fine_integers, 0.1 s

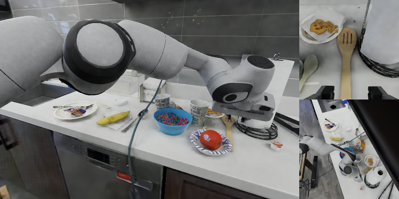R 795 -301 91, 45 13 -89, 26 -97 -1, 41. Camera 137 -371 400, 72 58 -38, 64 -77 1
79458,-30051,9143,-29598,-3925,-7280,4094

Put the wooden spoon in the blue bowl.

79980,-29957,9120,-29806,-4040,-7245,4224
